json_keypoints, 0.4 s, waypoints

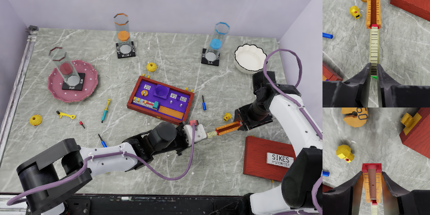R 295 -306 73, 6 -13 -99, -94 -33 -2, 27. L 233 -140 86, 31 -89 -34, -95 -32 -3, 10. Camera 11 12 851, 40 -4 -92, 1 -100 5
{"right": {"points": [287.2, -290.8, 191.6, 317.1, -298.5, 73.2, 272.4, -314.0, 72.4]}, "left": {"points": [196.0, -34.2, 127.4, 219.2, -145.3, 85.7, 247.7, -135.6, 86.6]}}

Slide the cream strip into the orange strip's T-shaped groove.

{"right": {"points": [289.4, -290.8, 191.9, 312.5, -300.3, 73.3, 281.1, -311.0, 72.7]}, "left": {"points": [192.2, -22.6, 125.7, 221.3, -131.9, 84.4, 240.1, -125.2, 84.7]}}
